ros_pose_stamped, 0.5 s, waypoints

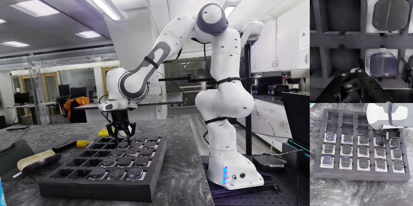R 450 -22 69, 1 -2 -100, -100 7 -1, 56. Camera 197 733 349, 11 -99 -13, -99 -10 -8
pose: {position: {x: 0.4498, y: -0.0219, z: 0.0692}, orientation: {x: 0.683, y: -0.731, z: 0.009, w: 0.005}}
gripper: {position: 0.0563}

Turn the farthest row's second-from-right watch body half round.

pose: {position: {x: 0.4481, y: -0.0167, z: 0.0679}, orientation: {x: 0.677, y: -0.736, z: 0.001, w: -0.001}}
gripper: {position: 0.0562}
